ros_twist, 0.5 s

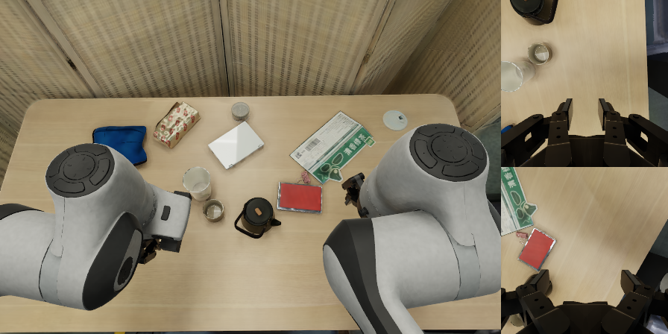R 347 -245 272, 5 -6 -100, -92 -39 -2, 85. L 350 150 242, 3 1 -100, -98 20 -2, 32. Camera 189 -30 880, 42 -1 -91, -5 -100 -1

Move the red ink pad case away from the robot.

right_twist: {linear: {x: 0.028, y: 0.004, z: -0.036}, angular: {x: -0.06, y: -0.09, z: 0.45}}
right_gripper: {position: 0.085}
left_twist: {linear: {x: 0.021, y: -0.122, z: -0.083}, angular: {x: 0.00, y: 0.00, z: -0.22}}
left_gripper: {position: 0.032}
